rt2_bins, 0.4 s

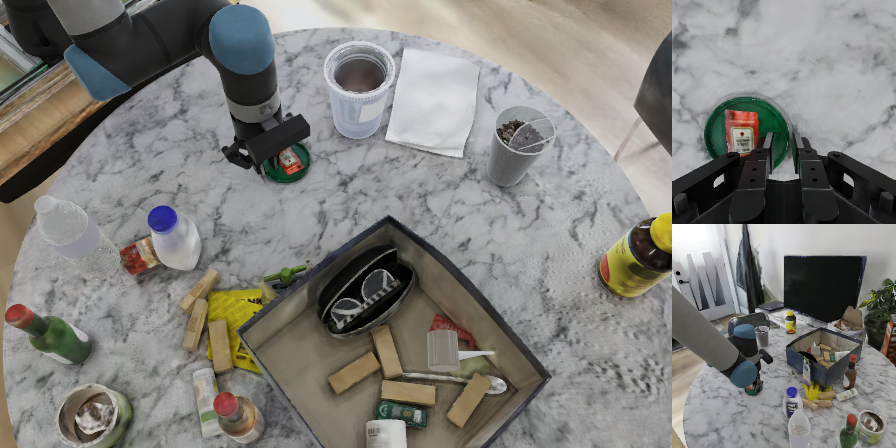R 459 59 35, -1 0 -100, -26 -97 0, 17. Camera 887 -253 819, -30 34 -89, 75 66 0

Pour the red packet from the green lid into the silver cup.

0 126 126 130 128 128 128 203
